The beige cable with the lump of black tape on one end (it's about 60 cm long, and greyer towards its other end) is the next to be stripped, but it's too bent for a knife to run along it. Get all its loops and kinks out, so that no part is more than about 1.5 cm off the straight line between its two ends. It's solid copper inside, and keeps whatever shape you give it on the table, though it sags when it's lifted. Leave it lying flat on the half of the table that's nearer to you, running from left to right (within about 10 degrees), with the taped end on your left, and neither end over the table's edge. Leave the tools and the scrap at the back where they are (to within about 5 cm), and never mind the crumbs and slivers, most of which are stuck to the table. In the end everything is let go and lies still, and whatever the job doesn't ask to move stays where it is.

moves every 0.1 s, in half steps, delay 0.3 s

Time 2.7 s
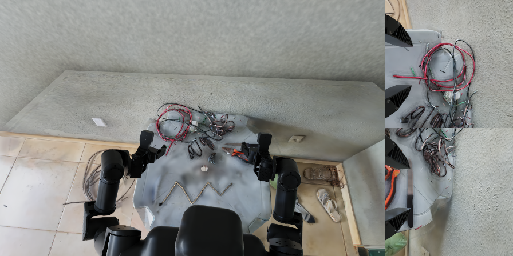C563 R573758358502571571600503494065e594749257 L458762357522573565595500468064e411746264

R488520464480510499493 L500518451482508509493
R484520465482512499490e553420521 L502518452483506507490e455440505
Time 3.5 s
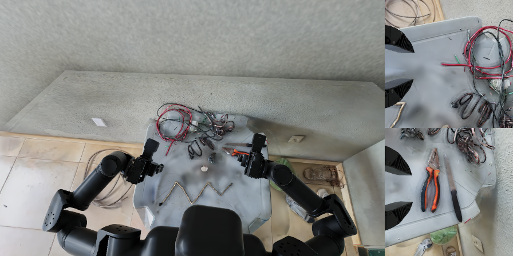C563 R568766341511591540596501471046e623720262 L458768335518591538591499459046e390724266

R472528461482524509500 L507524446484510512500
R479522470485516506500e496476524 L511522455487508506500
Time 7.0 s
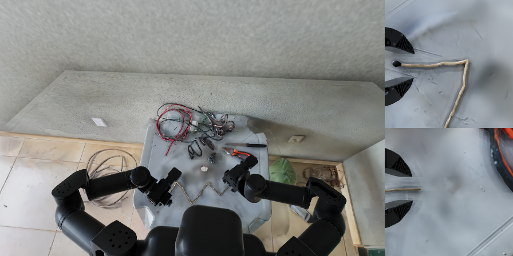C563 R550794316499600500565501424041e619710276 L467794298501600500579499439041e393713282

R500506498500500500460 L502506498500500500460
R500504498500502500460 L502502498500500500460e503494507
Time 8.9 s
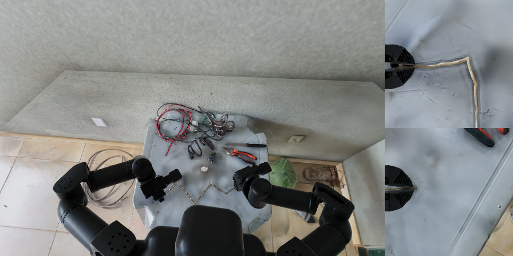C563 R561793314500600500537500407005e624710270 L460793303500600499549499413005e395709287

R549500484500528500496 L473494528500536500496
R547498485502528500496e518510454 L471496526500536500496
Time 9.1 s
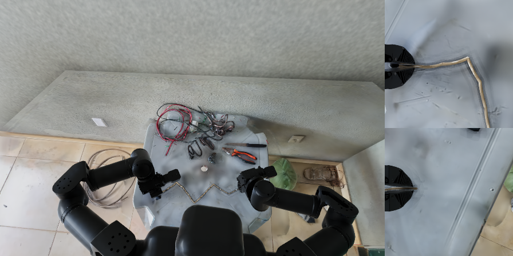C563 R565793312500600500527500404005e626709266 L458794306501600499537499407005e395708287

R528498490500516500496e510514465 L479496515500526500496e484446497
R522504487498516502496 L480498511500526502496e488448498
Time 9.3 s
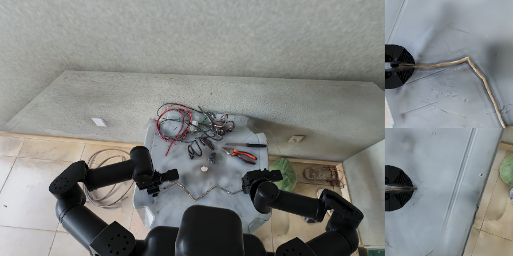C563 R570793310500600500517500401005e628709263 L455793309501600499526499404005e394705287

R528506490500520500496 L479502517500526502496
R532506491502518500496 L480504513500522502496
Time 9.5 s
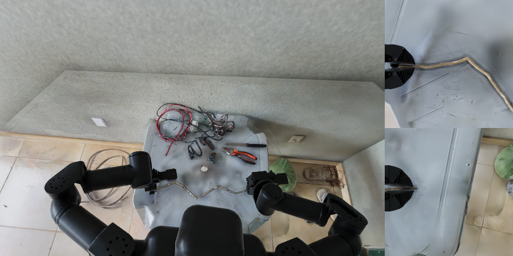C563 R575793309500600501509501400005e630710259 L453793312501600499516499401005e392701287

R522504491502512500496 L482506509500516500496
R519502493500510500496e504514476 L487506508500514500496
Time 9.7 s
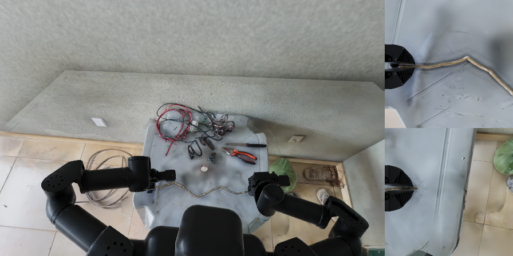C563 R577793308500600500503500400005e630710257 L452793314501600499507499400005e391696286

R515504494500508500496e502516476 L487504508500510502496
R515506494500508500496 L489504508500508502496
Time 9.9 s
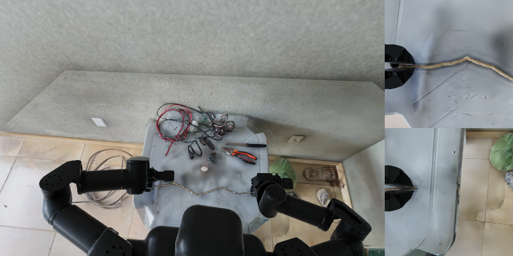C563 R580794307500600500497500400005e631710255 L450794315501600499499499400005e390693286

R512502498 L493502507
R512500498 L491502505
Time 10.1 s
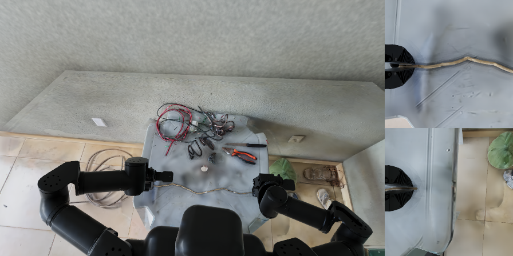C563 R581794307500600501494501400005e631711253 L449794315501600499494499400005e389692285

R515502496 L490502509
R515502496e503504480 L490502509
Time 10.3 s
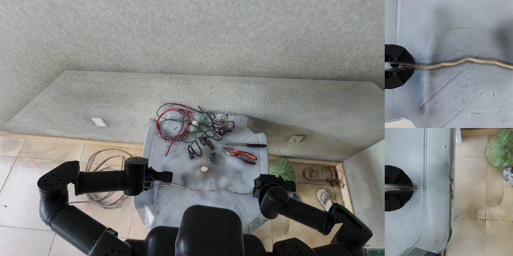C563 R582795306500600500492500400005e631712251 L448795316500600499491499400005e389691285

R511500498e500508486 L493500507
R509500497 L493500505
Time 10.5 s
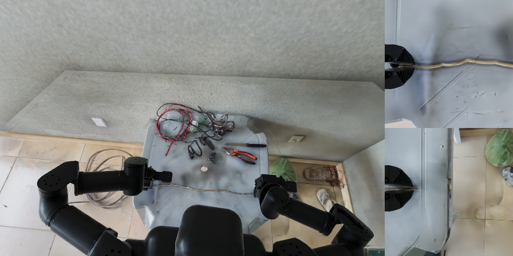C563 R583795306500600500492500400005e632712251 L448795316500600499491499400005e389691284

R506500501 L491500505
R508500501 L491500503
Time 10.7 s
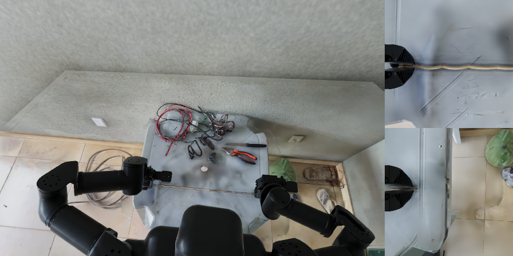C563 R584795305499600501492501400005e632712249 L448795317501600499491499400005e389691284

R508500501 L491500503
R508500501 L493502503
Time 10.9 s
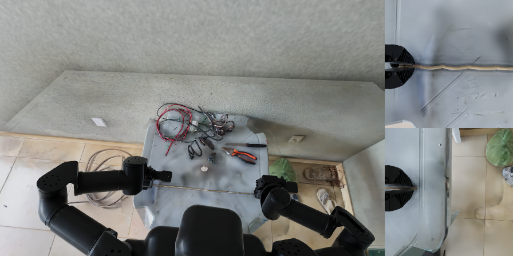C563 R584795305499600501492500400005e632712249 L448795317501600499491499400005e389691284

R508498501 L493502503
R508500501 L493500503
R508500501 L494500501
R508500501 L496500501
R508500501 L494502501
R508500501 L494502501
R508500501 L495500503
R508500501 L495500503
R508500501 L493500503
R508500501 L496500501
R506500503 L496502501
R506498503500502498526 L496502501500500500526
R506500501500502498526 L496500501500500500526
R504500501500500500522 L500500500500500500522
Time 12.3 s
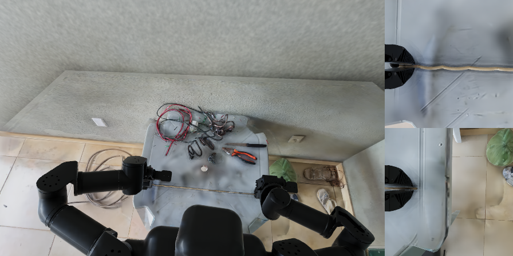C563 R583795305499600500492500400005e632712249 L447795317501600499491499400005e388691284

R498500500500498502509 L506498499500502500509
L508498499
